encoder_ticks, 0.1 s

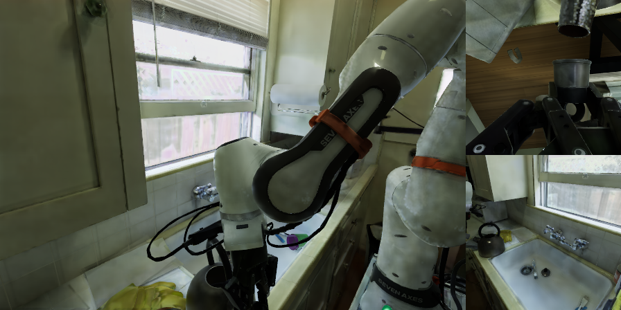R joints 20 -12 32 -152 25 131 -141, 201 320 179, -25 3 -97, -12 -99 0, 35. Camera 13 621 609, 64 -72 -28, -74 -67 3
2271,1915,2417,323,2333,3541,447,35

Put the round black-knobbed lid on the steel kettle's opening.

2279,1920,2414,325,2331,3544,459,0
